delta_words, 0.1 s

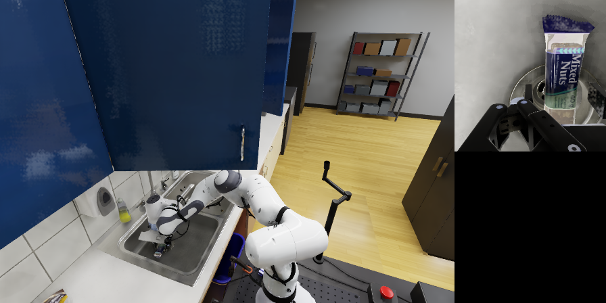R -369 1083 854, -2 100 -1, -99 -1 15, 63. Camera 969, 0 48 88, 100 0 0

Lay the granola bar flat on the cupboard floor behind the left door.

R left 2 down 3 away 6 tipaway 1 close 1
